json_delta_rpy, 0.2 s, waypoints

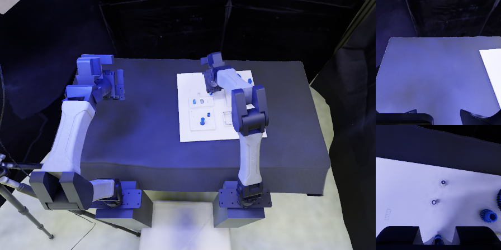R 491 -144 26, 51 10 -86, 21 -98 1, 10. L 340 247 227, 74 0 -67, -2 -100 -2, 73. Camera -162 -27 917, 47 0 -88, -1 -100 0

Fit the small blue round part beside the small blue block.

{"right": {"position": {"x": 0.9, "y": 0.8, "z": 27.1}, "rotation": {"roll": 0.6, "pitch": -2.1, "yaw": 0.2}, "grip": 0.00}, "left": {"position": {"x": 0.0, "y": 0.0, "z": -0.2}, "rotation": {"roll": 0.0, "pitch": 0.1, "yaw": 0.0}}}
